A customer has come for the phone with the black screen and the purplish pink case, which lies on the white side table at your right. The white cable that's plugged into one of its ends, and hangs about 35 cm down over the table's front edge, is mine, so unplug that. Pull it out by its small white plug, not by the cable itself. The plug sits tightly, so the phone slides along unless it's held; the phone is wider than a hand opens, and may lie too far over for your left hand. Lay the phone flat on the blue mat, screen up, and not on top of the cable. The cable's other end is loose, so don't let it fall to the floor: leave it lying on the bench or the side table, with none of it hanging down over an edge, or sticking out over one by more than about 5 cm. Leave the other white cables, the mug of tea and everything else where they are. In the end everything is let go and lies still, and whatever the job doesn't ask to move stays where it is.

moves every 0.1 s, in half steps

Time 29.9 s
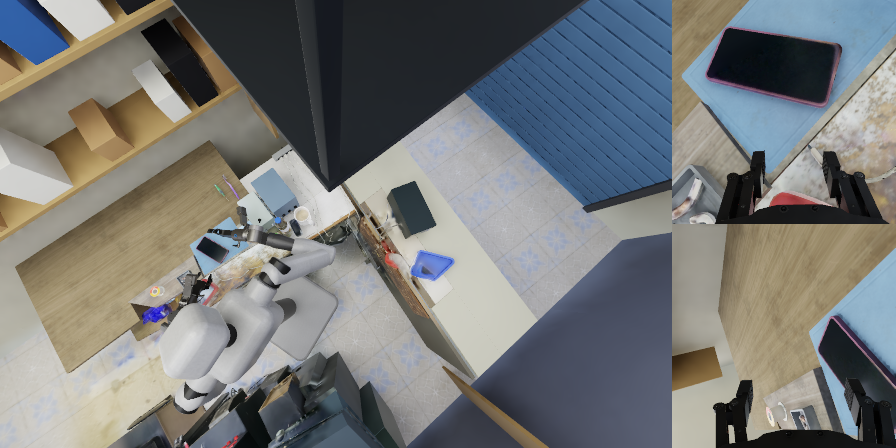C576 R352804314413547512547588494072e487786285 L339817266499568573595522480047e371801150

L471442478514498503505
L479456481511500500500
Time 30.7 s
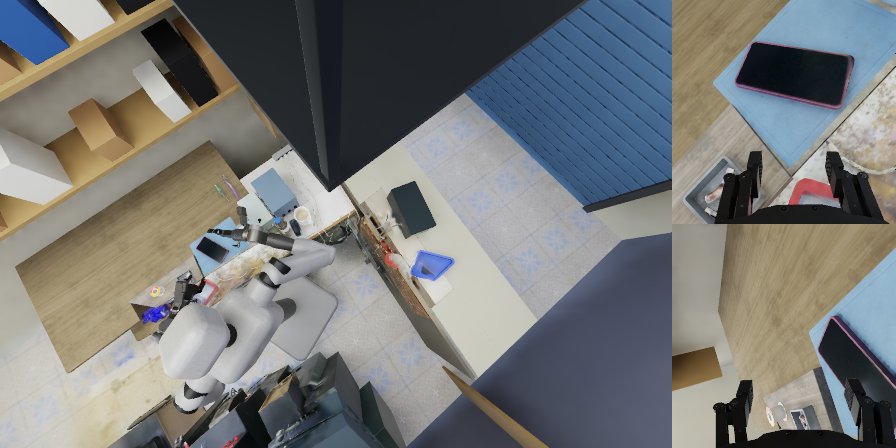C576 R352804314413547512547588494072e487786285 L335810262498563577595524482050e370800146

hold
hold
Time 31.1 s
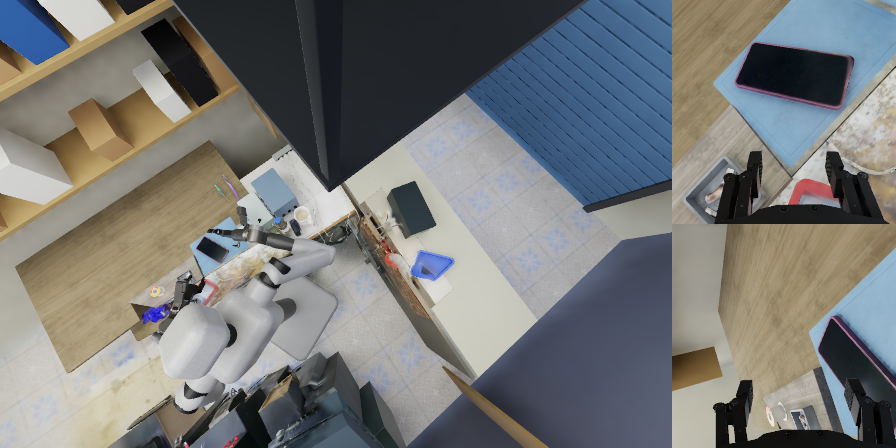C576 R352804314413547512547588494072e487786285 L335810263498563577595524482050e370800146

hold
hold
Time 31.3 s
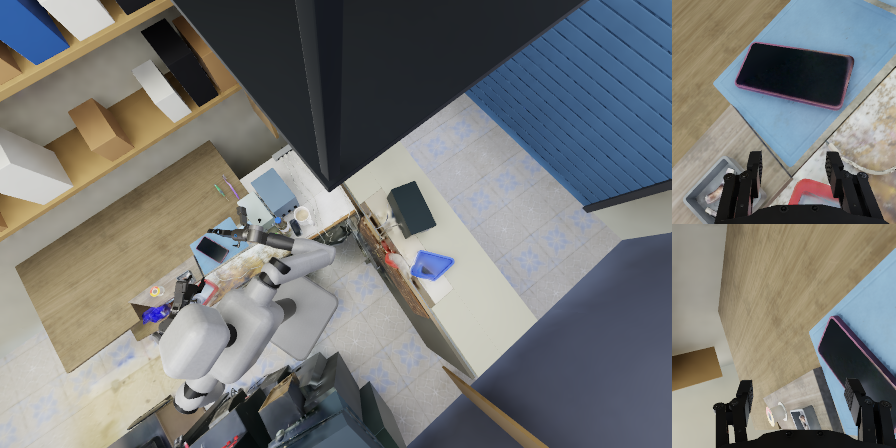C576 R352804314413547512547588494072e487786285 L335809263498563577595524482050e370800146

hold
hold
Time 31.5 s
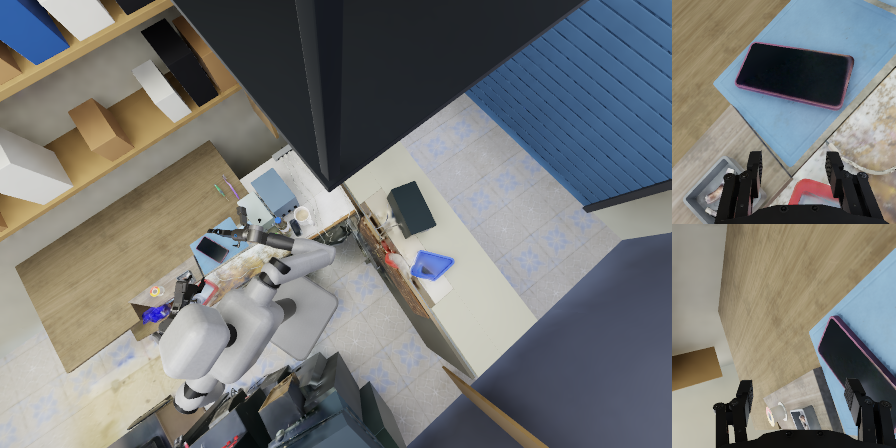C576 R352804314413547512547588494072e487786285 L335809263498563577595524482050e370800146

hold
hold
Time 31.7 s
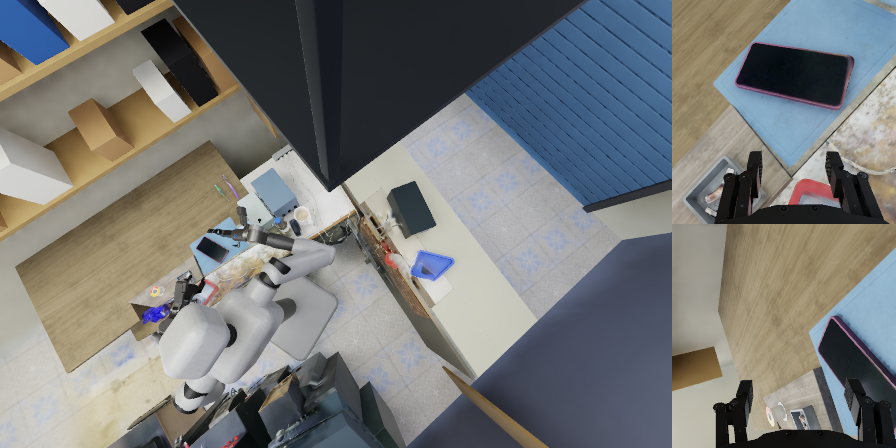C576 R352804314413547512547588494072e487786285 L335809263498563577595524482050e370800146

hold
hold
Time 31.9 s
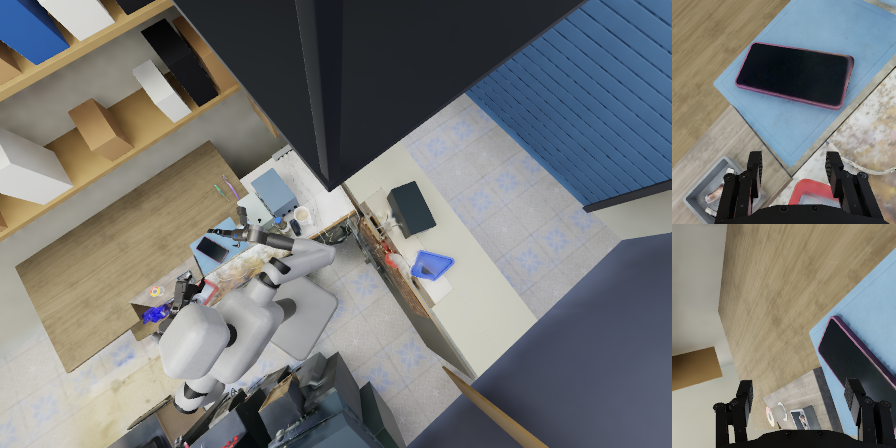C576 R352804314413547512547588494072e487786285 L335809263498563577595524482050e370800146

done
